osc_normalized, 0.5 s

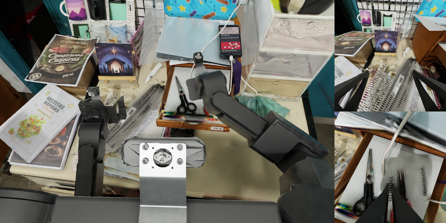R 481 -84 193, 50 12 -86, 25 -97 0, 6. L 446 230 185, 93 0 -36, 1 -100 3, 99. Camera -4 -17 841, 52 5 -85, 3 -100 -4

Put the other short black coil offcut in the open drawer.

[-0.011, 0.021, -0.024, 0.005, 0.009, 0.003, 0.95, 0.000, 0.000, 0.000, 0.000, 0.000, 0.000, -0.99]
